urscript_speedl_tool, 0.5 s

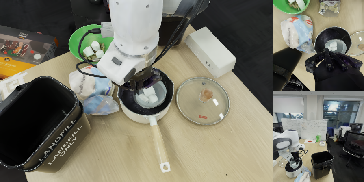R 1 532 270, 0 100 -2, 100 0 8, 3. Camera 632, 0 89 45, 100 0 0

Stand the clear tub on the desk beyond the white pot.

speedl(in_tool([-0.001, 0.000, -0.107, 0.00, 0.01, -0.01]), a=5)
rq_move(255)
